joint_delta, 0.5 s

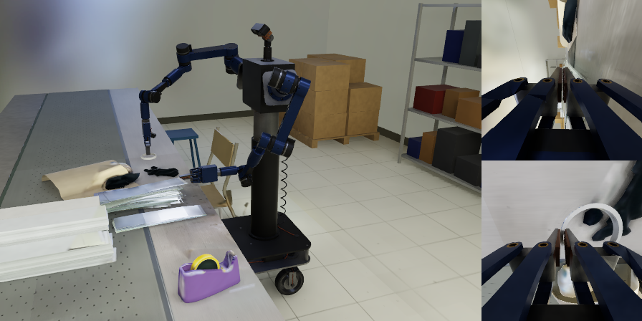R joints -9 70 -51 -82 -69 43, 583 -261 82, 1 0 -100, 0 100 0, 5. L joints 65 109 -37 60 89 -46, 456 120 58, 100 3 -1, -1 3 -100, 1. Torso joints 151. Base. Head 0 47. Camera 784 2102 874, -29 -89 -34, -95 31 0

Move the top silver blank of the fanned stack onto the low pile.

R500500500500500500495 L492452393493525535499 B500500500
